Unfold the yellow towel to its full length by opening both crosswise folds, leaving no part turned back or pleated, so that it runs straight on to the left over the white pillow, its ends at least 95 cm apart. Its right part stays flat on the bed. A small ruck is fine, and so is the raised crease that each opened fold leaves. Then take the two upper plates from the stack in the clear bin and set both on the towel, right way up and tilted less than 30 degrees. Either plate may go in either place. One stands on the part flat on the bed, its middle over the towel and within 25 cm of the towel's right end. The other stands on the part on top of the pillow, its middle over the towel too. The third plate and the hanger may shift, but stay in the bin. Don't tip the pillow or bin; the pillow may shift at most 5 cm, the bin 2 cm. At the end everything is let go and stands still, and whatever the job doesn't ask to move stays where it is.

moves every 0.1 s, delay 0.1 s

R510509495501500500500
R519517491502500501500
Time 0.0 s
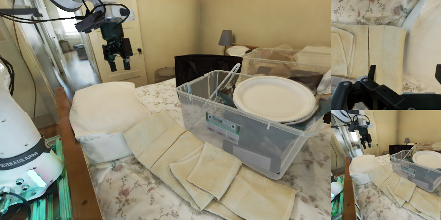C532 R457550399510597476424523561088e370454331

R530526486503500501491
R537531483503499502491
R539533481503499502493
R530525486502498501500
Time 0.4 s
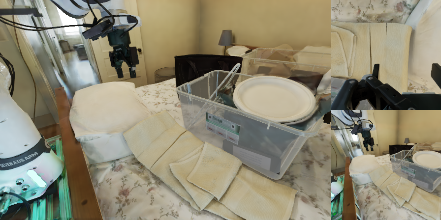C532 R464557396509597479425520563078e374453333

R530525487502498501495
R531525487503498501495
R535528485503498501495
R530524486503498501500
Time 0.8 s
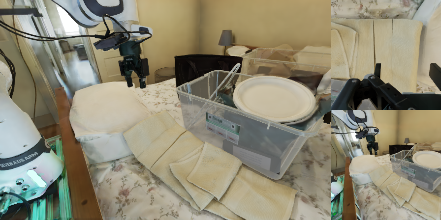C532 R473565392507598482425518563074e381452336

R531525486503498501494
R533526486503498501494
R536528485503498501495
R531523487502498501500
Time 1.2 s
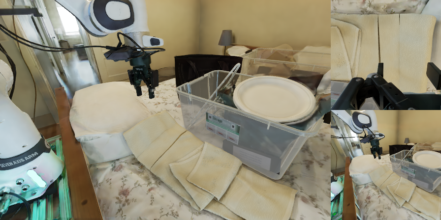C532 R481572388506599485424514564067e388452339

R533524487502498501495
R536524488502498501495
R540527486503498501500
R535523488502498501500
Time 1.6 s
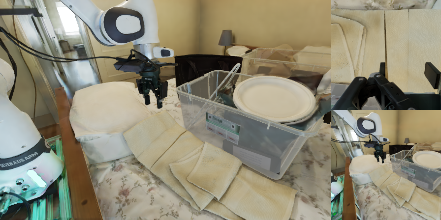C532 R489580383505599488424512564062e397452342

R536525488503498501494
R537526489503498501494
R539528488504498502495
R533523491504499502500
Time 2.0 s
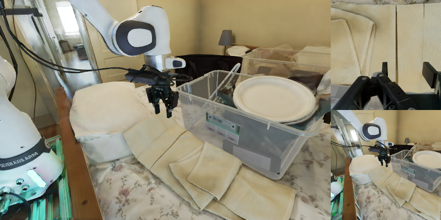C532 R498587379504599490424510564056e406454346

R535525491504499502495
R537527490504499501495
R540529489504499501500
R534525490504499501500
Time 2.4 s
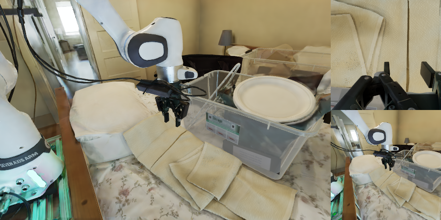C532 R506595375503600492424507564051e416458348

R535526490504499502494
R535525490504499501494
R535524491504499501495
R532522492504499501500
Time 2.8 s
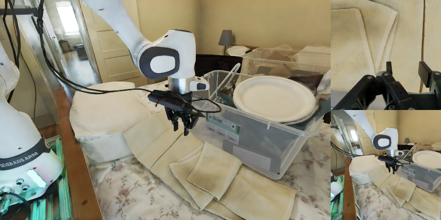C532 R514602371501600495424504564045e426462350

R526518495503498501500
R523515497503498500500
R520512499503499500500
R518509500503499500500
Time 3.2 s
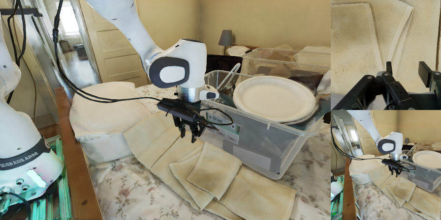C532 R520608368500600496423502564045e433466350

R516508500503499500500
R514507500503499500500
R513507501503499500500
R513507501503499500500
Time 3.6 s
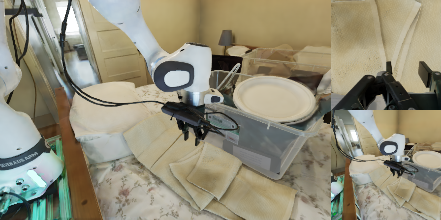C532 R523610367500600497423502564045e436468350

R513507501503499500500
R511505502503499500500
R508503503
R507501503
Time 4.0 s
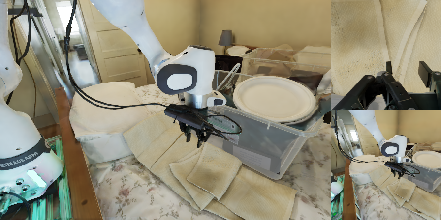C532 R525612366499600498423501564045e438470350

R506500504
R505500504
R505500503
R504501502
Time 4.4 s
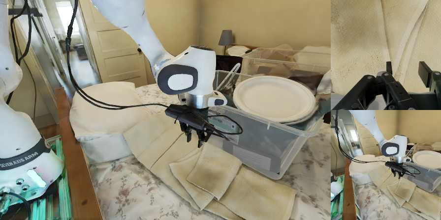C532 R526612367499600499423500564045e439470350

R503501501
hold
hold
hold
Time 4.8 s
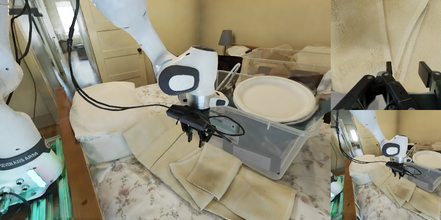C532 R527612367499600500423499564045e439471350

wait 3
R500511499
R500523499
R500533499
R500537499
R501534500
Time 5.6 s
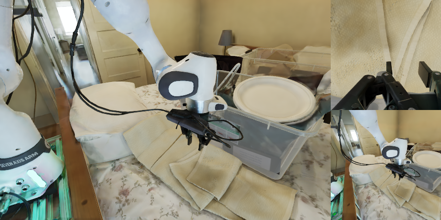C532 R526617367500600500423500564045e442473350

R502522500
R503516501
R503512501
R503511501
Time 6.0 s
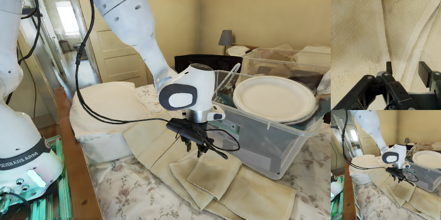C532 R526625367499600500423500564045e446477351

R502508501
R502508500
R501509500
R501510500
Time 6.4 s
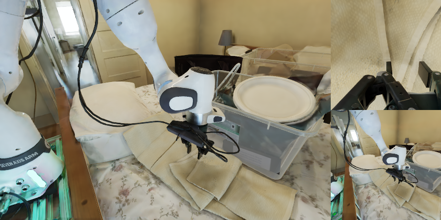C532 R527628367499600500423500564045e448479352

R501511500
R501509500
R501506500
R501503501
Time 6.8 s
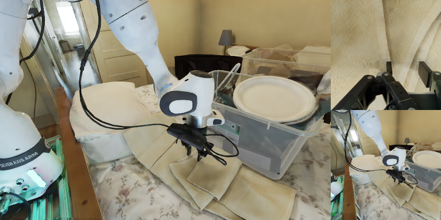C532 R526630367499600500423500564045e449480352

hold
hold
R501501501500499500460
R501501501500499500460
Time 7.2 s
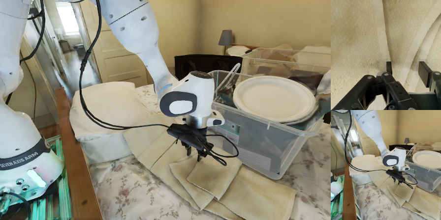C532 R527631367499600500423500564044e449481352

R500502501500499500460
R498503502500499500467
R496503502500500500476
R498501500500500500486
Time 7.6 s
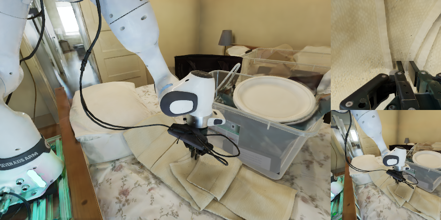C532 R527630367500600500423500563013e449481351

R498499499500500500488
R498499499500500500488
R498499499500500500488
R498499499
R498499499
R498499499
R498499499
R498499499
R498499499
R498499499
R498499499
R498499499
R498499499
R498499499
R498499499
R498499499
R498499499
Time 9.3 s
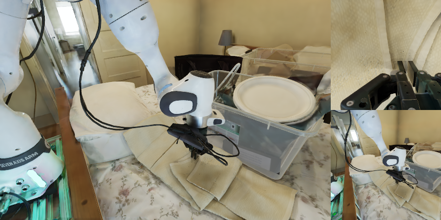C532 R527630367500600500422500563012e449481351

R498499499
R498499499
R498499499
R498500499
R498500499
R498500499
R498500499
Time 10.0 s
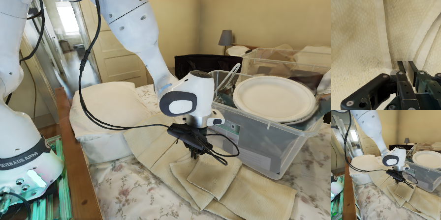C532 R527630367500600501422500563012e449480351

R498500499
hold
hold
R497485499
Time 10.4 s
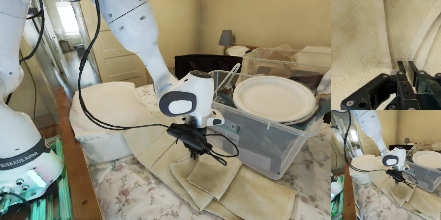C532 R526630367500600501423500563012e449480351

R494470499
R487448501
R480431503
R470423510
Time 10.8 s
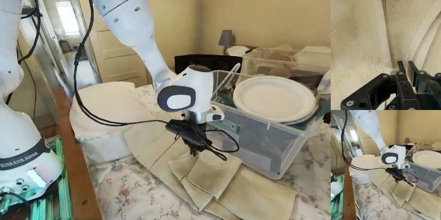C532 R526623367501600501423500563012e444475350

R461421516
R453425523
R450429526
R448433528
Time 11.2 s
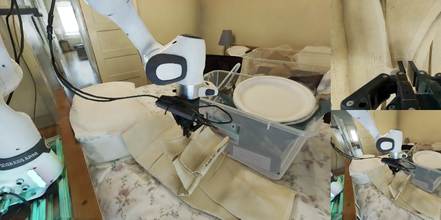C532 R517602372500600502422499562012e428463348

R448436527
R447438528
R447440529497501500490
R446443531497501500490
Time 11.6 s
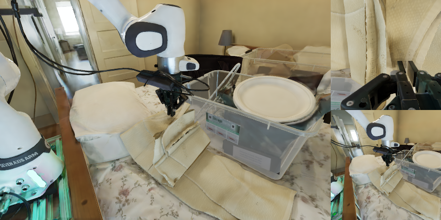C532 R502584382500600502421498562012e409455345

R445446533497501500490
R450455531
R456462528
R461468527
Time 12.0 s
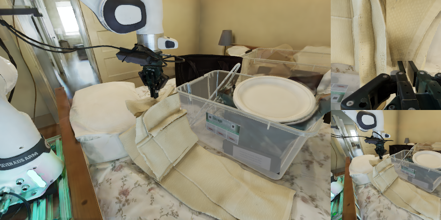C532 R486570392500600501421499561012e392452342

R473476520
R474478522
R472478525
R468477529
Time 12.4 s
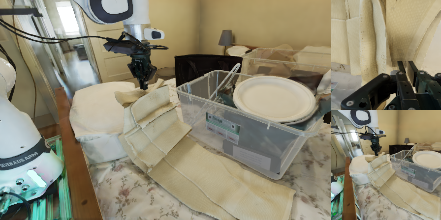C532 R477565398500600500420500561012e384452339

R473479526
R472479527
R470479529
R466479532
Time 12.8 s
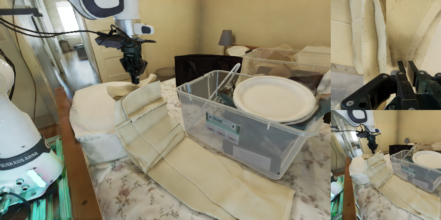C532 R468562405499600500420500561012e379452338

R472481528
R471482529
R470482531
R466482535501502500490
